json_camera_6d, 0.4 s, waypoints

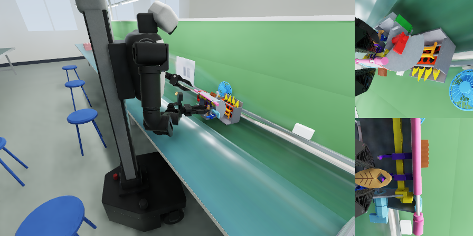R 206 -62 1133, 99 -6 16, 16 51 -84, 33. L 99 -227 1224, 86 49 -15, 44 -85 -29, 23. Camera 647, 0 -86 -51
{"right": {"position": [0.206, -0.062, 1.133], "rotation": [0.029, -0.857, -0.514, 0.165, 0.512, -0.843], "gripper": 0.033}, "left": {"position": [0.099, -0.227, 1.224], "rotation": [0.268, -0.186, 0.945, 0.437, -0.851, -0.291], "gripper": 0.023}}

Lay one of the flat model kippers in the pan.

{"right": {"position": [0.211, -0.059, 1.136], "rotation": [0.026, -0.857, -0.515, 0.162, 0.512, -0.844], "gripper": 0.022}, "left": {"position": [0.099, -0.227, 1.224], "rotation": [0.267, -0.187, 0.945, 0.437, -0.851, -0.292], "gripper": 0.022}}
